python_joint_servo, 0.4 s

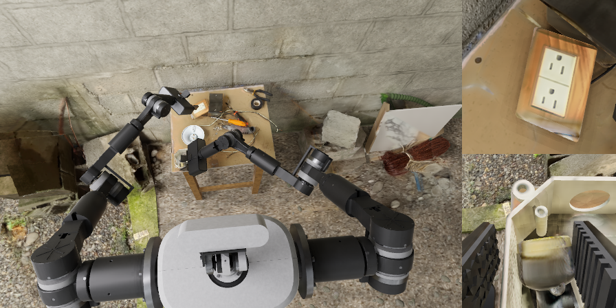R joints -49 101 36 -47 62 55 -58, 468 177 33, -1 68 -73, 100 1 0, 36. L joints -132 -88 141 -63 -37 53 12, 747 128 111, 41 -46 -79, -78 -62 -5, 80. Camera -30 -16 1351, 37 -2 -93, -8 -100 -1
right.servo_j([-0.863, 1.768, 0.628, -0.825, 1.083, 0.951, -1.014])
right.gripper.move(0.036)
left.servo_j([-2.307, -1.542, 2.453, -1.093, -0.645, 0.934, 0.215])
left.gripper.move(0.080)

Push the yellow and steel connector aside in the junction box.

right.servo_j([-0.865, 1.767, 0.627, -0.830, 1.082, 0.950, -1.015])
right.gripper.move(0.026)
left.servo_j([-2.336, -1.557, 2.455, -1.022, -0.767, 0.910, 0.419])
